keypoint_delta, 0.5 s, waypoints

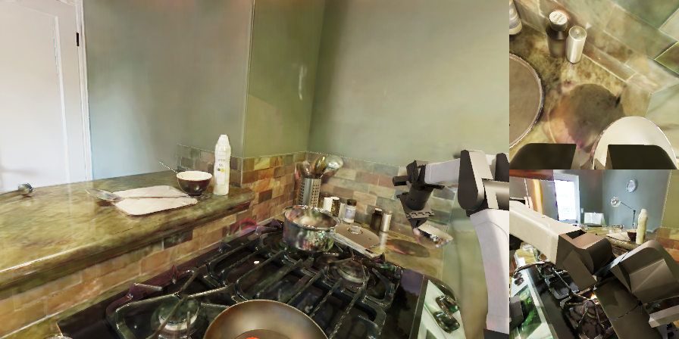R 588 329 808, 31 74 59, 95 -24 -20, 2. Camera 432, 2 20 98, 100 -8 0

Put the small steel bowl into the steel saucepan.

R500476497507491507498493508
